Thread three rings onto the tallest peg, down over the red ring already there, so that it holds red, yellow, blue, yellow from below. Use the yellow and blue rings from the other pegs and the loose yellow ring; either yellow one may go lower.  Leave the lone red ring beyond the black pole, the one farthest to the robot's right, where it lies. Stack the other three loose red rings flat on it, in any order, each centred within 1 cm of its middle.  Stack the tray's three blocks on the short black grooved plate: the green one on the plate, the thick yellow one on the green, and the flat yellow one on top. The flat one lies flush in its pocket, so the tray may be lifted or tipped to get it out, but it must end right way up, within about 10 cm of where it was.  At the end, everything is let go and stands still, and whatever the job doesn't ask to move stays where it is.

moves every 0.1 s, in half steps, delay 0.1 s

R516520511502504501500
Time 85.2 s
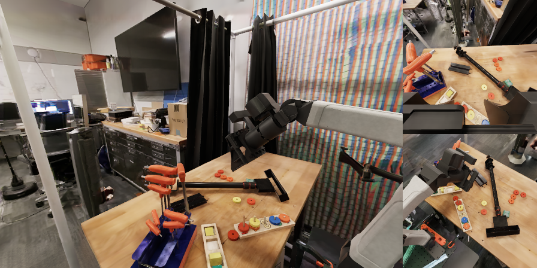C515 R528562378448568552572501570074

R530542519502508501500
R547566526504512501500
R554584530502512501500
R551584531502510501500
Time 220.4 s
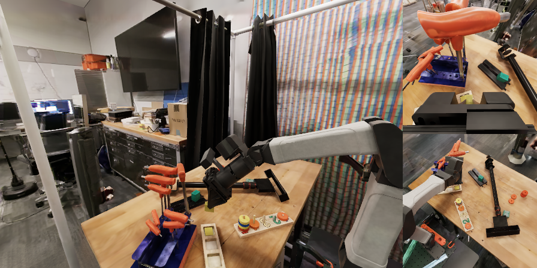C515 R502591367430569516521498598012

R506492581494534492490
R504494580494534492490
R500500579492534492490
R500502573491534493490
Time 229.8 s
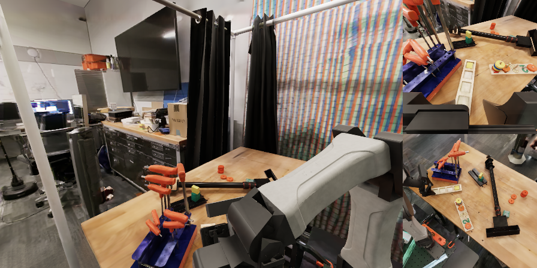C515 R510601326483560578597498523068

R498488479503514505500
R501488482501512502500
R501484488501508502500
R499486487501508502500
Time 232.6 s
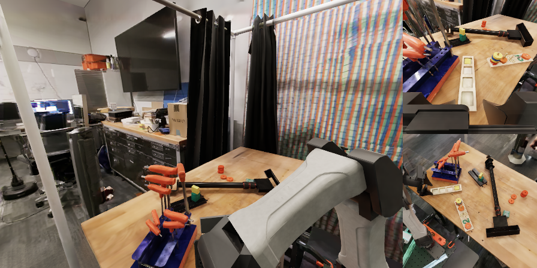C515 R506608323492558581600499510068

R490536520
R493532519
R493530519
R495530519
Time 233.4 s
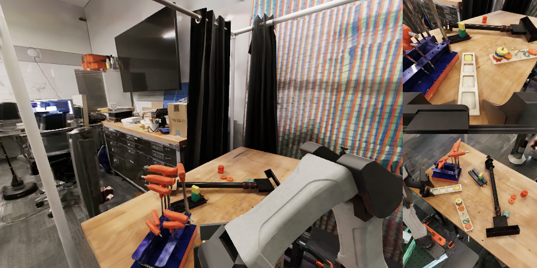C515 R506613324492558581600500510068

R498514516
R499514516506498500500
R499514516506498500500
R499510516506498500500
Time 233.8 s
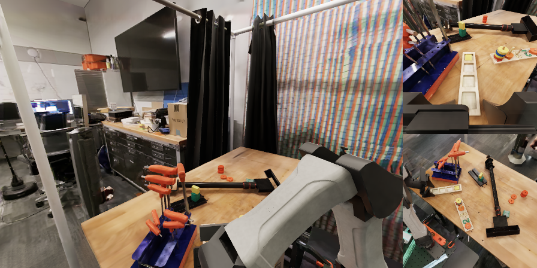C515 R506614325492558581600500510068

R495504511
R495500505
hold
hold
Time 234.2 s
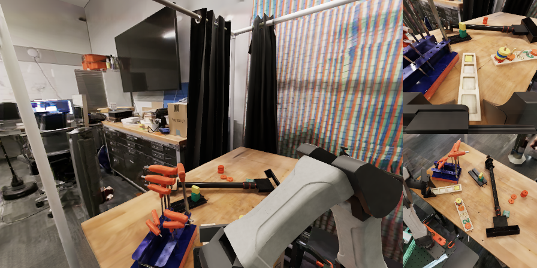C515 R505615326491556582599500511068

hold
hold
hold
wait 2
R502500499499500498476
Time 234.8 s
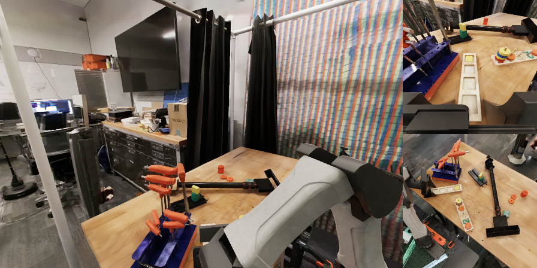C515 R505615326491556582599500511068

R502500499499500498476
R502500499498500499489
R501500498498500499494
R501500498498500499494
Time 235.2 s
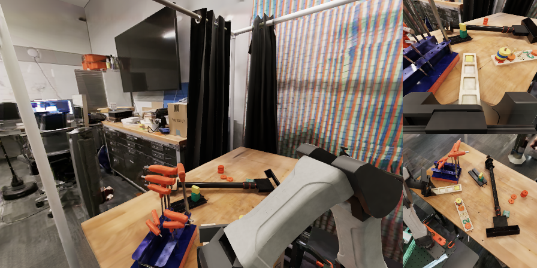C515 R505615326491556582599500511050

R501500498498500499494
R500482500498502501504
R501464502
R501444511483504508500
R500426521471506515500
R499406527458508523500
R496400528454508531500
R495410524454506531500
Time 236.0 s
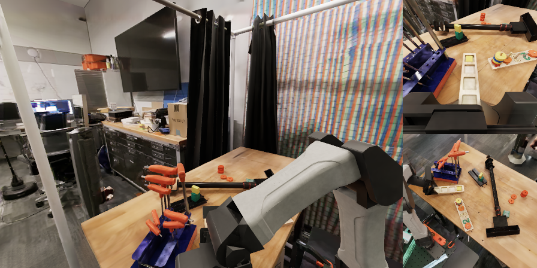C515 R507605332492567574600507504050

R493420519452504530500
R493424519452502530500
R490418520453502534500
R488412521454500539500
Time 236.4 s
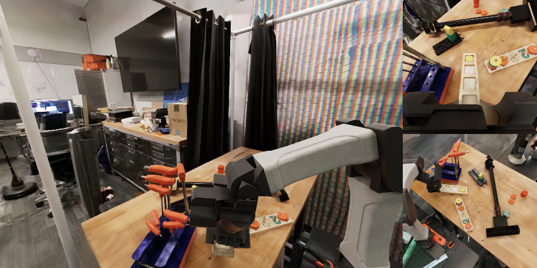C515 R510597339491581558599515494050

R486406521454500543500
R488408521456500546500
R488410520456500546500
R490412520458498546500
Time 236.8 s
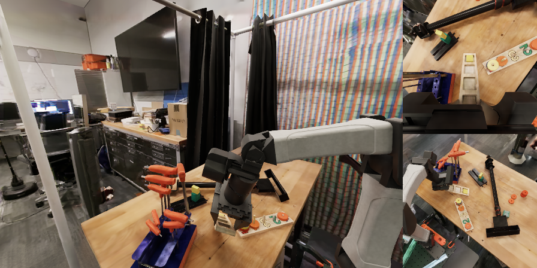C515 R512590346483589542595525484050

R492412521458498546500
R496418520460498547500
R499420518460498547500
R503426518462496547500
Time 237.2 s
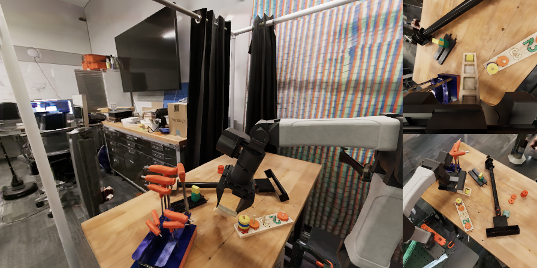C515 R514583354469592523588537469050

R505430518462496547500
R508436517464498548500
R510440517464498546500
R512446516464498546500
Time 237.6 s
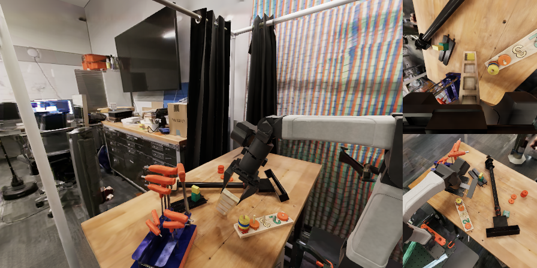C515 R518578362454588507578544456050

R513456514464496546500
R515468515462496545500
R517480513461496543500
R517488513460498545500
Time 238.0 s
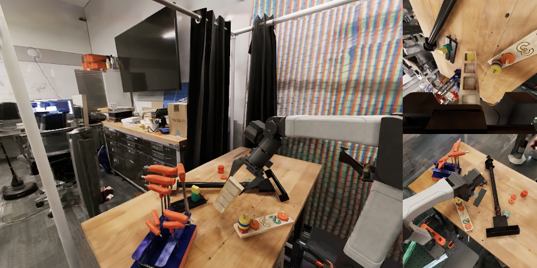C515 R523575368438578495567549444050

R520488512462500545500
R520490512464500546500
R520496516464500546500
R522506517465502544500
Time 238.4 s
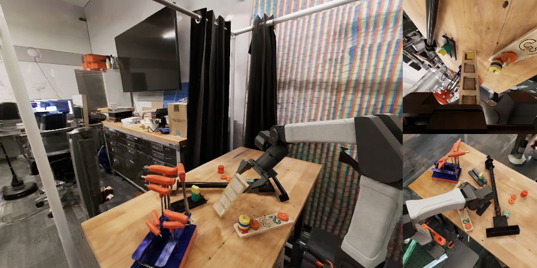C515 R527576373423562484554550432050

R523512515468502541500
R517512507475502528500
R513514504481502522500
R512516501483502516500
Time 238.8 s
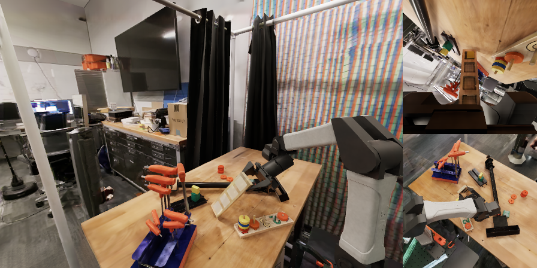C515 R531577376412544479543549424050

R514518502483502516500
R515518506484502512500
R513520504485502510500
R513518499485502508500
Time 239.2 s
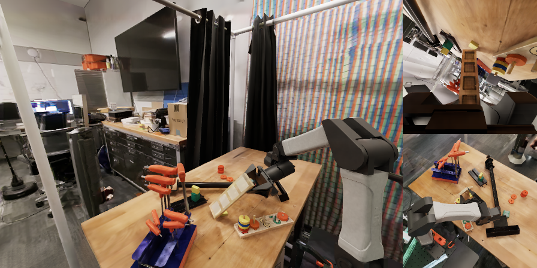C515 R532579377409534478538548421050

R513518497486502506500
R511516497487502503500
R509516496487500503500
R506514493488500499500
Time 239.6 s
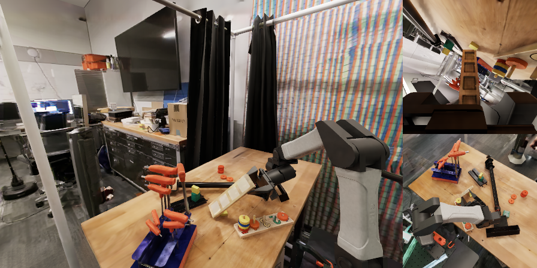C515 R534581378406527478533548419050

R506512493490500497500
R505510491491500493500
R504510493491500493500
R504510493491500493500
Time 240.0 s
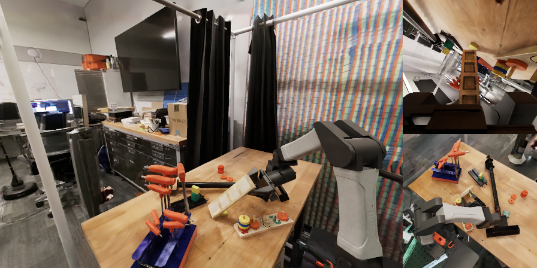C515 R534581378406525478532548419050

R504510493491500493500
R504508493491500493500
R502508494491500493500
R502508494493498494500
R501506496495498495500
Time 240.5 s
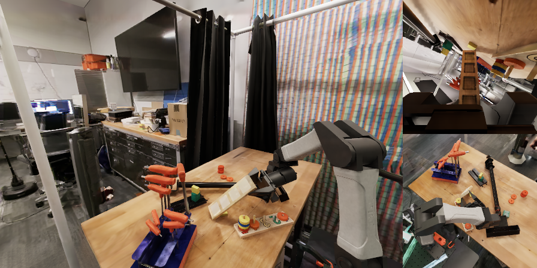C515 R534581378406526477532546417050

R501506498
hold
hold
hold
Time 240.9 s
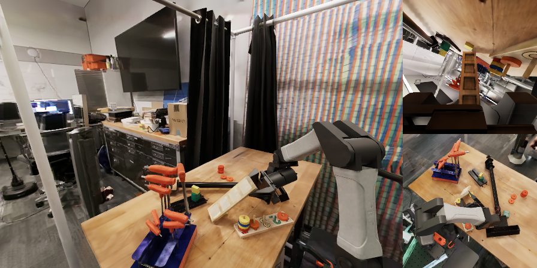C515 R535582377406526476533543416050

hold
R494492498508498494500
R489484495512496489500
R480464488522494479500
R470444481533492470500
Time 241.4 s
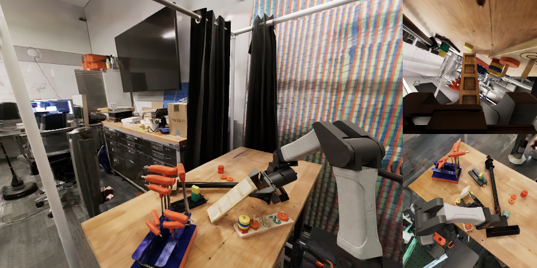C515 R534582377408530475536542417050

R463434475543492466500
R463434477545494467500
R464440479541496472500
R462444481541496474500
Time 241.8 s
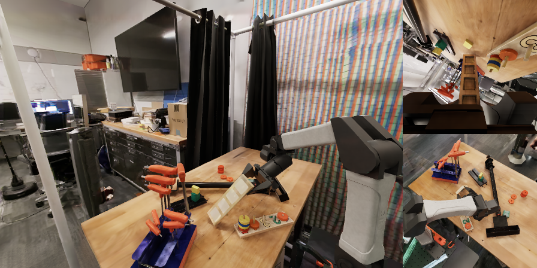C515 R529577371420555476553546429050

R461448476542496477500
R462450473542496477500
R465454471543498479500
R465456471545498481500
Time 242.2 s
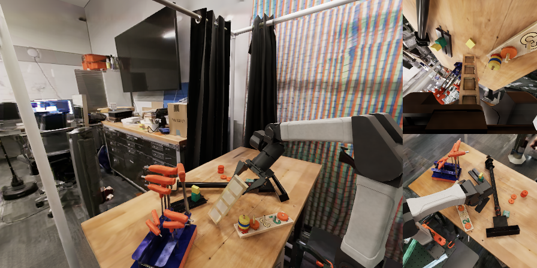C515 R523575366434573483567546442050

R466458467545498481500
R465462469545498481500
R465466469546498484500
R468470468546498486500
